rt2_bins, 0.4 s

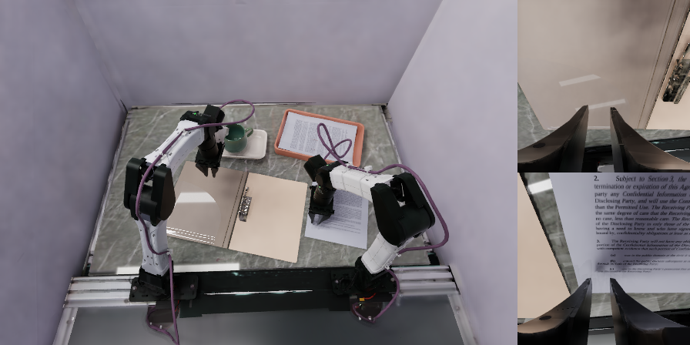R 211 -186 27, 0 1 -100, -22 -97 -1, 20. L 356 172 116, 13 -3 -99, -23 -97 0, 24. Camera -180 31 957, 53 -2 -85, -3 -100 1

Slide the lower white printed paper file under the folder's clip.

0 134 136 127 127 128 124 195 128 128 128 128 128 128 185
